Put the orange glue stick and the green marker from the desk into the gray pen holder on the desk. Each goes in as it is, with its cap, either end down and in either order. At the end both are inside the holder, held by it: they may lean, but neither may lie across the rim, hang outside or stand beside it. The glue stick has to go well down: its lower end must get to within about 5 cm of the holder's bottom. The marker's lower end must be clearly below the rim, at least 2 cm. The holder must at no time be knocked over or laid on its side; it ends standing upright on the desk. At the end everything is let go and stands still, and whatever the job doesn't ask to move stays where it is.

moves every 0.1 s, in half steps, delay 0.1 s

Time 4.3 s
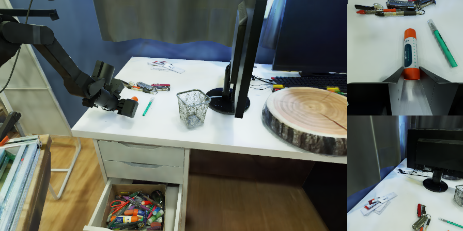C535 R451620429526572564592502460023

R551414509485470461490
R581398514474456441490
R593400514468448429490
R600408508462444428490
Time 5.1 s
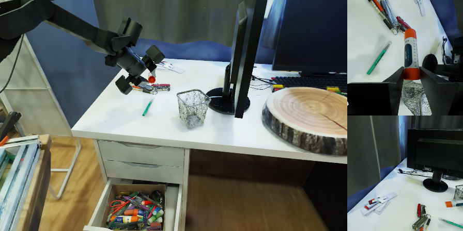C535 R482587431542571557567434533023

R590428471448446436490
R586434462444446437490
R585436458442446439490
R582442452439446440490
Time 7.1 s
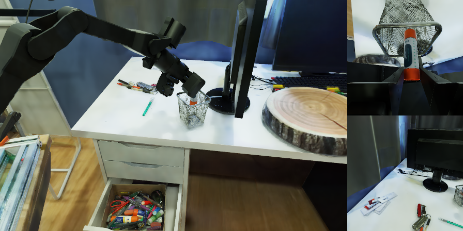C535 R519586414563567539454491588023

R502544500
R502532500
R500522500
R500512498500500500516
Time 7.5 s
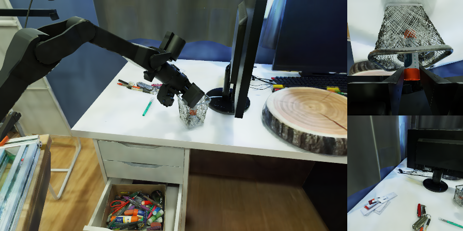C535 R519594415563567539454491588023

R500504498500500500516
R500500500500500500515
hold
hold
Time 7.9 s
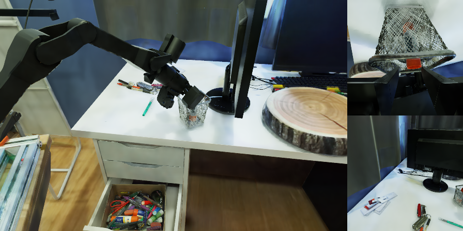C535 R519595414563567539454491589039

hold
hold
R500486500
R500476500
R494436501504502503500
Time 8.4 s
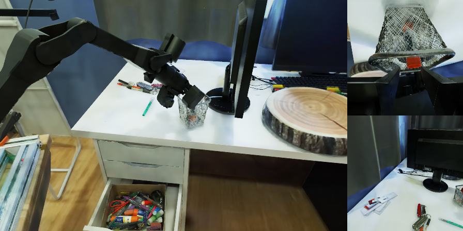C535 R519594414563567539454491589038

R489402502509506508500
R466412510530522528500
R446442519548538547500
R435484523554548560500
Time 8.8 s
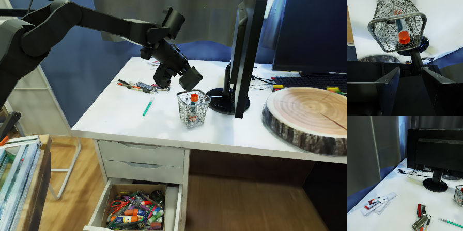C535 R516578416560569542466475590038

R435502523554552562500
R435516521550554564506
R435526521547554565506
R433532521543556567508
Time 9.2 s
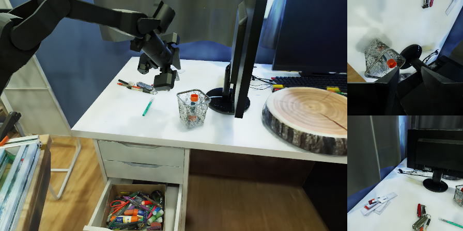C535 R503578420546575548518440578041

R434538517539558568500
R434542517536560569508
R432546514532562571506
R433552512528562570506
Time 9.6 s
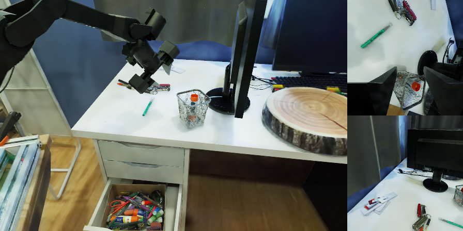C535 R490586423531580552572444542050

R433556510524562571500
R432568506520562571500
R432576506516562570500
R455570502508544548500
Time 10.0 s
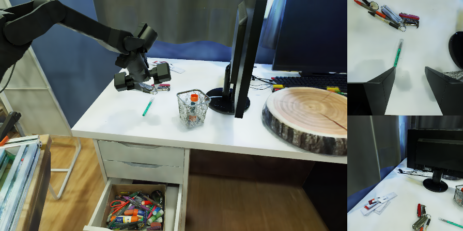C535 R476597425517583554598483496052

R476556500504522525500
R492528499501508508500
R498510500
hold
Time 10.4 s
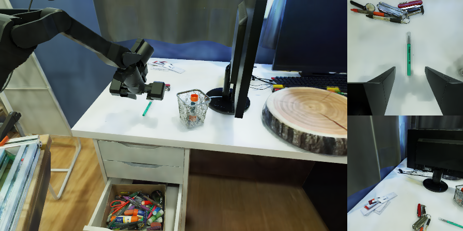C535 R471606425511584554598500480052

hold
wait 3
R502514502500500500494
R503526505500500500494
R503544507500500500488
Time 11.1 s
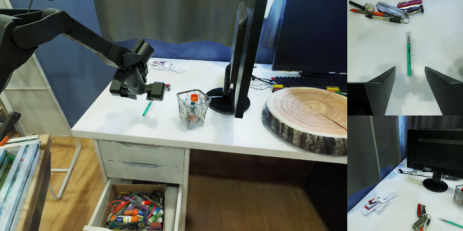C535 R472608426511584554598500479046

R505552509
R503548509502500500488
R503542505
R501532504500500500495
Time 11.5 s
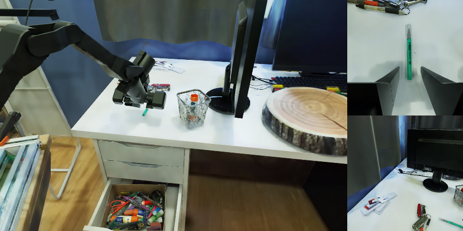C535 R472617427511583554598500479032

R499526504
R500516502
R500512502
R502506502500500500468
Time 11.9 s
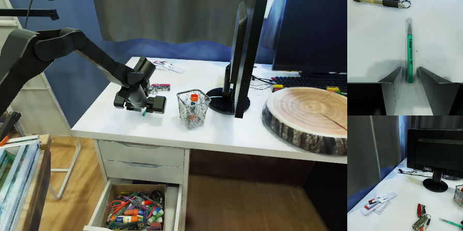C535 R472622427511583554598500479031

R500504500500500500468
R500502498500500500482
R498504498500500500493
R500502498500500500493
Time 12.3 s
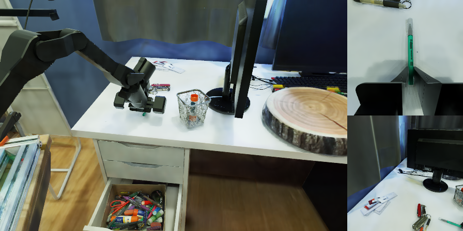C535 R472622428511583555598500480007

R498504498498500500493
hold
hold
hold
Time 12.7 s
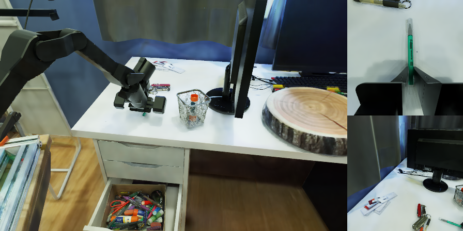C535 R472622428511583555598500480007

hold
R496492499
R496482497500498498493
R507446495498484479493
R521412494494470462493
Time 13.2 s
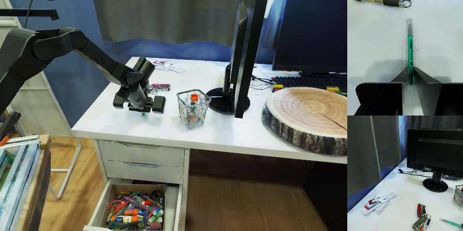C535 R472620427512583554598498481007

R542394493488454443493
R554394493484448432493
R561400488478444427493
R563404487474446426493
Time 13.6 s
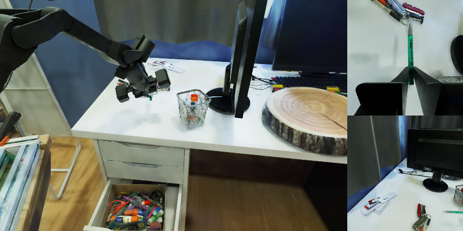C535 R480601426526581553591461515007

R564408483468448429493
R565410479464450429493
R563414475460450430493
R561414474457452431493
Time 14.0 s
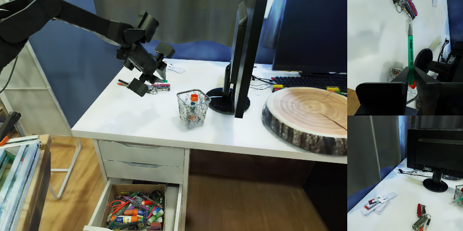C535 R493584422544575549551434555007

R560418470451454434493
R559420466446456436493
R558424461442460437493
R554428459440462439493
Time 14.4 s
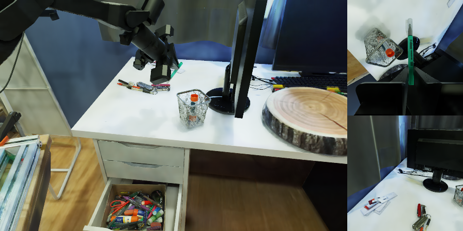C535 R505569416561568542499448585007

R550444460441466445493
R547462462442470451493
R529490477462482471493
R512510488482492487493
